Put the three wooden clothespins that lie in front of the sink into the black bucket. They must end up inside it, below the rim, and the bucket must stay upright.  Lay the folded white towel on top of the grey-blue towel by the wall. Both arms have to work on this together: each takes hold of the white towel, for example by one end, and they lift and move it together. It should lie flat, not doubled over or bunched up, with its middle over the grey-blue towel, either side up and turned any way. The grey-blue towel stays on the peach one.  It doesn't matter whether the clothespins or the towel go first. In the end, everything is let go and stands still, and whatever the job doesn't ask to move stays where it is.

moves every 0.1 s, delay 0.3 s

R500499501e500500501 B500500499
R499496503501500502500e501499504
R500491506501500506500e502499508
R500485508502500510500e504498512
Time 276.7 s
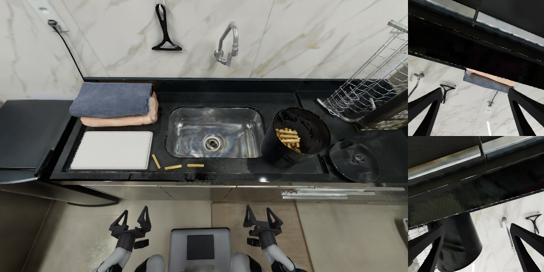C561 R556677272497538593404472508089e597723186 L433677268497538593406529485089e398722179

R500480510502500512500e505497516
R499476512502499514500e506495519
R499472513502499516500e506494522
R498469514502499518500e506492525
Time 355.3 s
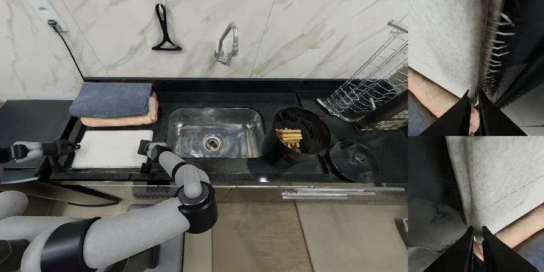C561 R430681340457578545412452500010e497591264 L345681338543578546413549497009e306661241

R493502494 L506501496
R492502494 L506501496
R492502494 L506501496
R492502494 L506501496
R493480494 L505480496
R493457494500499501491 L505458496500501499492
R491441495 L504446497501501500492
R495438499503500501491 L500450499501500502492
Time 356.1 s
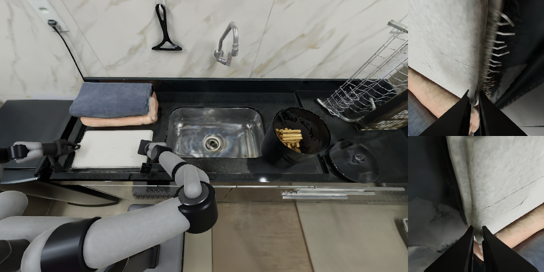C561 R430681340457578545412452500010e497591264 L345681338543578546413549497009e306661241

R501442499 L497450500
R502442500502502500491 L497448501501499502492
R500440501502502501491 L497448502
R500442499502502501491 L497447502501499501492
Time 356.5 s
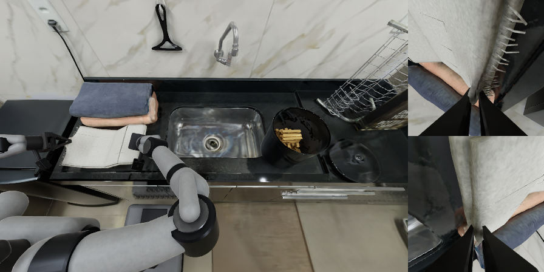C561 R428663338455578544413451498010e496584256 L348662336547576545415553500009e300651242

R501442500 L497446502502499501492
R502442500 L497446501502498502492
R501452516502501500491 L496452512501498502492
R500462530e499498522 L496457524501498501492
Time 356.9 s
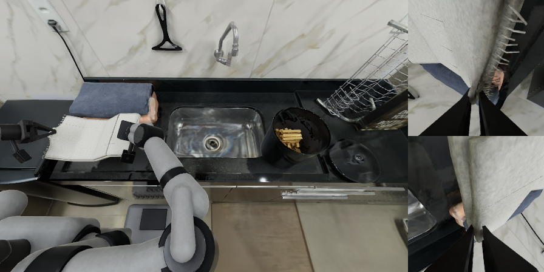C561 R427638338455577546413450499010e495578246 L348638336547575547415553500009e296637247

R497481536e499503535 L497475532
R497499536499500501491 L497489533501499502492
R499509535 L496497533
R498502536499499499491 L496497535501498502492
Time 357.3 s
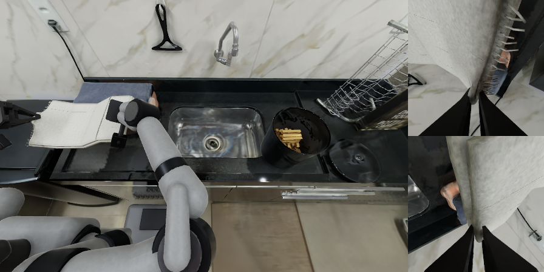C561 R427618346456575550413451496010e494575249 L347620343545574549415552499009e294621252

R496497536 L496495536501498503492
R496499536 L495498535500498503492
R496502535499499500491 L494502536499498503492e523470527
R497502535 L495505536498498502492e522483531
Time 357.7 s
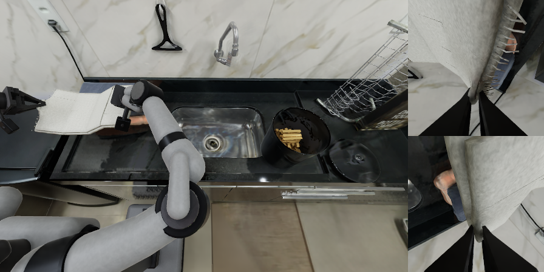C561 R426620358455576548413450498010e492578262 L346620355545574550415553498009e296603256

R496502534500498500491 L495507535498498500492
R494502533 L497506534
R494502534 L498503535
R494502534499498500491e476518536 L498502536499499502492
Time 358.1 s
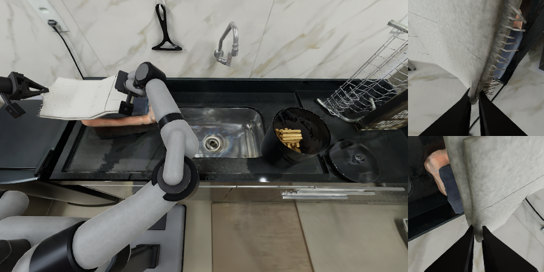C561 R425618376455575548413450497010e486582277 L344618371543574552414552497009e306587268

R494504534e471519536 L499507535
R493510533 L500511534499499501492
R492513531498498500491 L498516532
R492521519 L498527519
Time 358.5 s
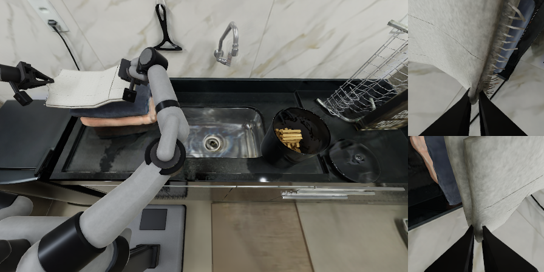C561 R424617391454575548413451494010e477588291 L342617385542574552415552496009e317585281

R491534506 L500536507e492520503
R497535501 L498535501e485517496
R508532502 L490531501
R510525501 L490525501
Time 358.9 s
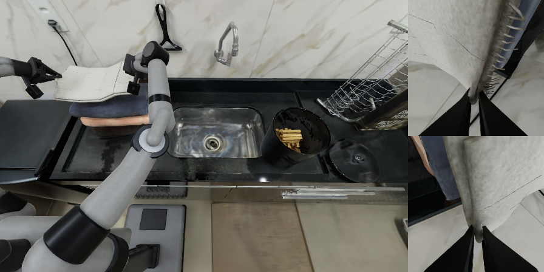C561 R422623401453575547413450494010e465594301 L342624396542575552414551495009e326591294

R507519500 L494520501
R505511500 L496510501
R505509501 L496509501
R505511500 L496509501
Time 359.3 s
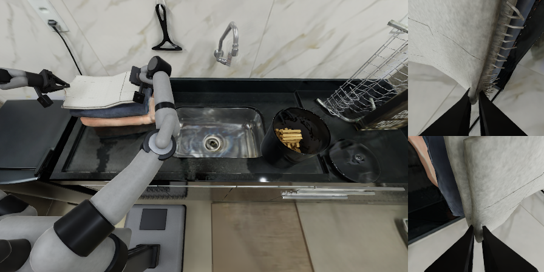C561 R423636402453576546414450494010e468601302 L340636396541576551414551494009e322597293

R504510500e507510499 L497510501
R504509500 L497510500
R504509500 L498508501
R504507500 L497507501
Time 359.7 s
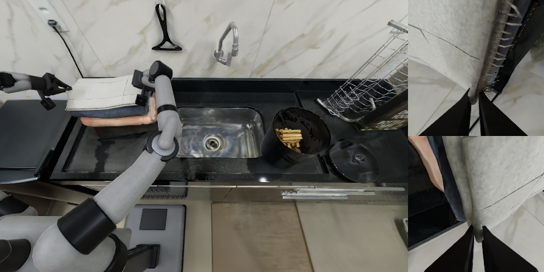C561 R424641402453575546414450493010e470603302 L339641396541575551414551494009e321599292

R504505500 L497508500
R504505500 L497509500
R504504500 L496507501
R504503500 L496505501
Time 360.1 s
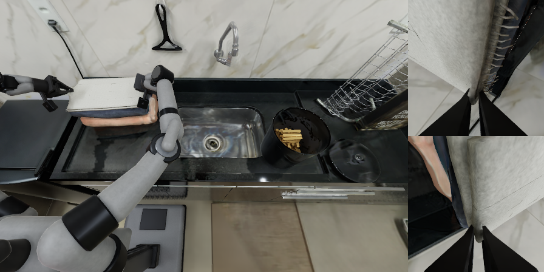C561 R424645402453576545413450494010e471607302 L339643396542575551414551495009e320600292

R504501500 L498503500e499496498
R504501500 L498502500e499496498
R504500500 L497501500
R504500500 L499501500
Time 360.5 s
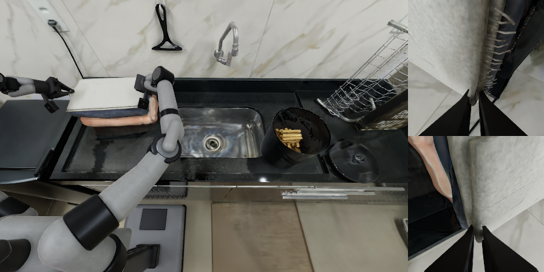C561 R424646402453575545414450493010e471607302 L339645396542575551415552495009e320601292

R504500500
R504501500
R502500500
L498500500
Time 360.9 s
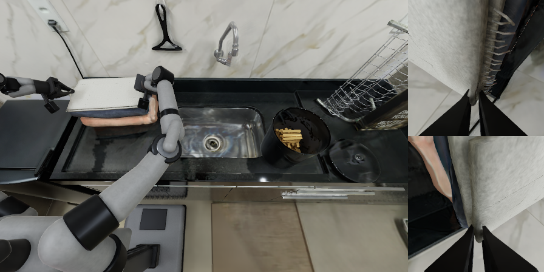C561 R424645402453575546414450493010e471607302 L339645396543574552415552495009e320601292

L498500500
L498500500
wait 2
R500498500501500499521 L499499500500499500522
R499497500501500500521 L500498500500500500522
R498497500500500500516 L501497500501501499517
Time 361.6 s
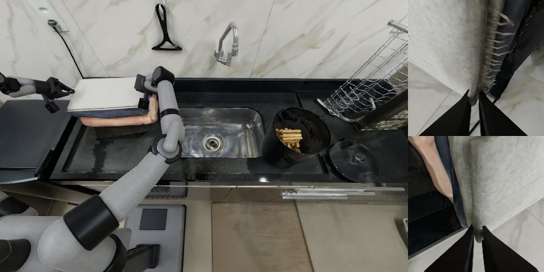C561 R425645402452575546414450493010e472607302 L340645396542575551415552495009e320601292

R491497499 L506496500
R489497498500498502500 L507495500
R489497498500498502500 L507495500
R490497498500498502500 L507495500
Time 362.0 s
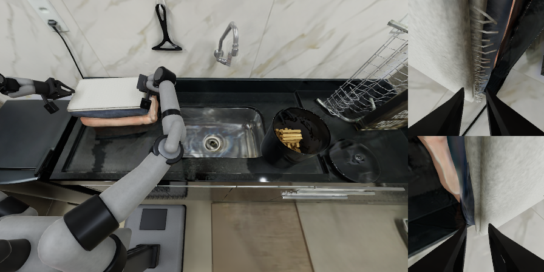C561 R428646402455576547413452495029e473607301 L337646396540576552414550493029e320601292

R490497498500498502500 L505497500
R491498498 L504497500
R493498499 L503498500
R495498499
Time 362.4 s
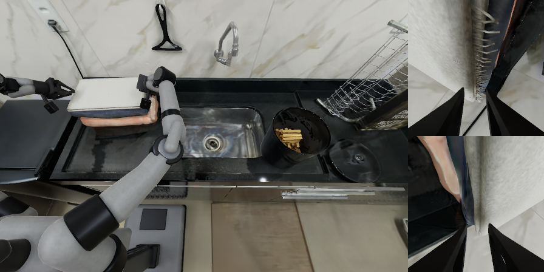C561 R427646402455576547413452495029e473607301 L338646396541575552414551494029e319601292

R498499499
hold
R511485493 L491485492499499500500
R523472488499500500500 L482470484
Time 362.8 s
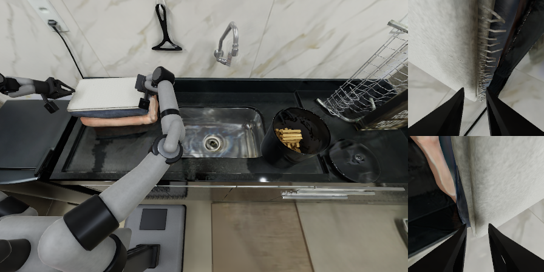C561 R426645402454576547413451494029e472607301 L338645396541575552414551495029e320601292

R527466478499501499500 L481462473
R521466470499501499500 L488465466500499501500
R516472463 L494471460498500500500
R517474464500501499500 L495472460
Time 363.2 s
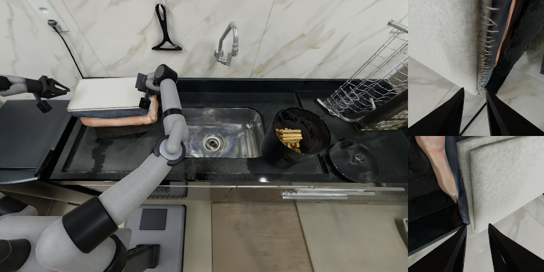C561 R427642399452576544414450493029e475605300 L336641393542575551415552495029e318599290

R518474464499501499500 L495471460500501499500
R517473464 L496471460499501499500
R511482479 L497483476
R508492495 L499493492
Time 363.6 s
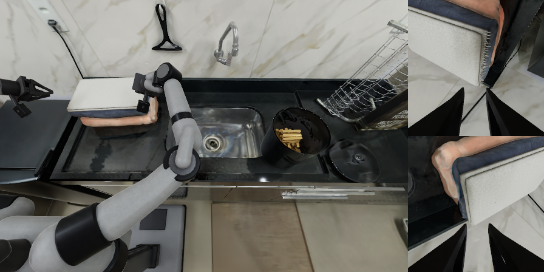C561 R432630384451576542414449493029e486596288 L333630378541576550414551493029e307594275

R504499502 L500501498
R503501501 L501502499
R503501501 L500502499
R503501501
